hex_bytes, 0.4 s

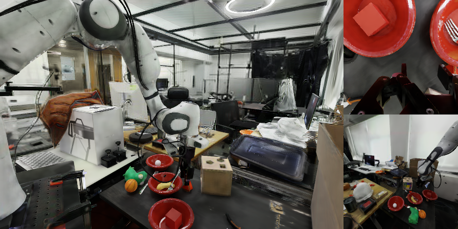R 61 441 661, -5 100 -5, -24 3 97, 54. Camera 564, 0 21 98, 100 -1 0

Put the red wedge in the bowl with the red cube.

6DEA1178D80C876B8362C
